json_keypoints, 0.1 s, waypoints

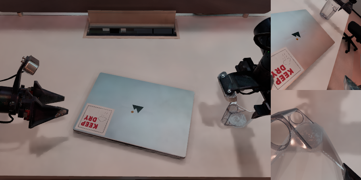R 423 -319 96, 0 0 -100, 100 7 0, 87. L 375 165 157, 16 -91 -38, -78 -36 52, 86. Camera 72 -10 603, 61 0 -79, -1 -100 0
{"right": {"points": [423.4, -319.0, 215.7, 369.9, -322.3, 95.7, 477.1, -314.8, 95.8]}, "left": {"points": [356.1, 273.7, 202.9, 334.0, 145.6, 184.6, 416.6, 183.5, 129.2]}}

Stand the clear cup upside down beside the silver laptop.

{"right": {"points": [424.2, -319.1, 206.8, 370.8, -321.9, 86.6, 478.4, -315.2, 87.0]}, "left": {"points": [356.0, 273.6, 202.6, 332.8, 145.4, 184.2, 417.3, 183.5, 129.0]}}
